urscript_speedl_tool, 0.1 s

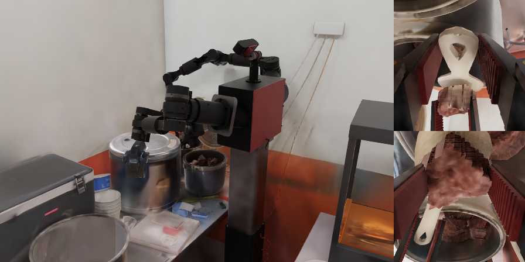R -98 776 2064, 23 96 -18, 75 -6 66, 49. L -61 812 1956, -16 72 67, -93 11 -35, 32. Camera 1045, 0 34 94, 100 0 0

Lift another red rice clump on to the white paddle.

speedl(in_tool([0.000, 0.000, 0.000, 0.00, 0.00, 0.00]), a=5) # right
rq_move(105) # right
speedl(in_tool([-0.009, 0.000, 0.000, 0.00, 0.00, 0.00]), a=5) # left
rq_move(255) # left
